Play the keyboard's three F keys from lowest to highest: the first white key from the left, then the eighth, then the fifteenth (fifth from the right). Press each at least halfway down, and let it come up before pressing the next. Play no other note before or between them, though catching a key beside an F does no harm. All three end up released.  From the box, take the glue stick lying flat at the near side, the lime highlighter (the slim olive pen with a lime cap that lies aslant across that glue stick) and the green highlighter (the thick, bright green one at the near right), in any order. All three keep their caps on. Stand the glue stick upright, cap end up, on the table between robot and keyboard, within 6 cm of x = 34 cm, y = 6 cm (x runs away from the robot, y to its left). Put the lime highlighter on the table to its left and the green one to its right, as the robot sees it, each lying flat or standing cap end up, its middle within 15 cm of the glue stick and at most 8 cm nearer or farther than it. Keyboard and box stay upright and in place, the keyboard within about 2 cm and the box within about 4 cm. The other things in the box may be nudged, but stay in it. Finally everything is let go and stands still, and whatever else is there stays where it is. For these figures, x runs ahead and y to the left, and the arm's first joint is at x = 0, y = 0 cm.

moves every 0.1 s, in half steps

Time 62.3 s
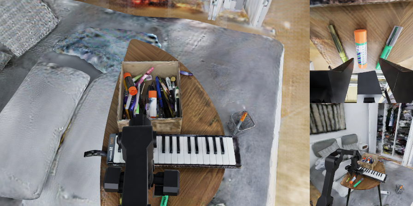C556 R490691299501598483600498493050

R482498504478488506500
R496500500492496502500
hold
hold
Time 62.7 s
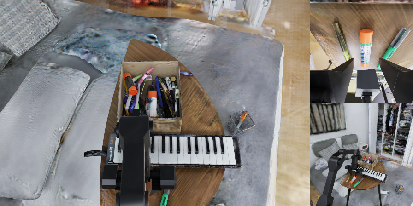C556 R488691299500596473600500499050

hold
hold
R498522501
R499542503
R500548500
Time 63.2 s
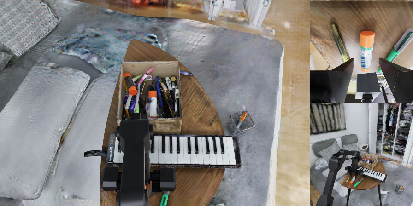C556 R488695299500596473600500498050

R500540500500498500500
R500520500500498500460
R500508500498498501460
R499500498500500500465
